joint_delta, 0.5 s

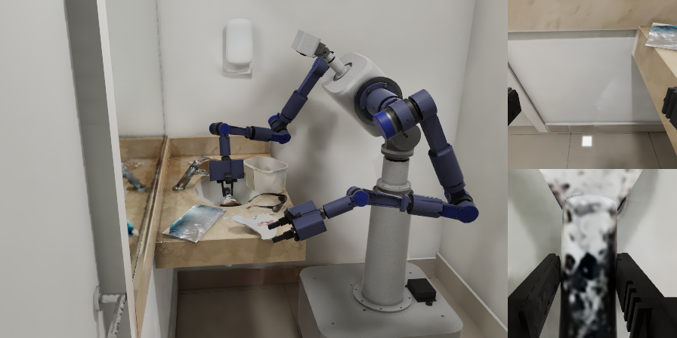R joints -17 71 65 -87 41 100 -69, 488 -238 -54, -3 22 -97, 100 10 -1, 30. L joints 72 93 -79 -125 24 30 -16, 379 430 91, 93 1 -36, 1 -100 -1, 82. Camera 581 1776 794, -10 -93 -34, -99 10 0

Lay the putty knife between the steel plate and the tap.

R582525520436527638574470
